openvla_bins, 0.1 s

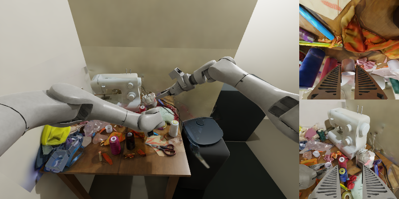R 69 -27 787, -62 30 72, 56 -47 68, 67. L -90 147 834, -34 19 92, -87 30 -38, 42. Base. Camera 661, 2 -82 -57

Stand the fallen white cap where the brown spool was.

128 128 128 128 128 128 146 131 130 130 129 130 131 78 128 128 128
